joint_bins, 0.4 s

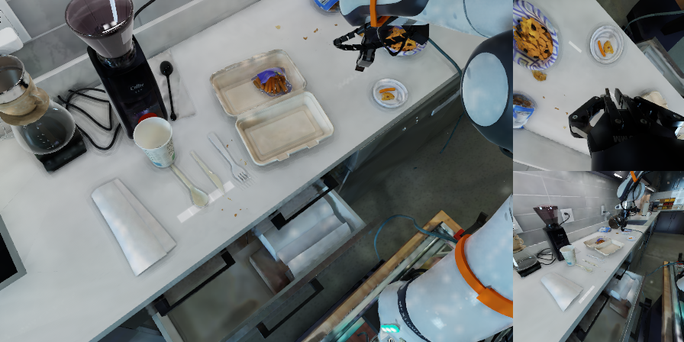R joints -19 12 -14 -118 7 131 -74, 498 -308 112, 3 2 -100, -60 80 0, 16. Camera 149 327 836, 34 -29 -89, -63 -77 0

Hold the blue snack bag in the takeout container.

145 134 128 137 129 125 202 47
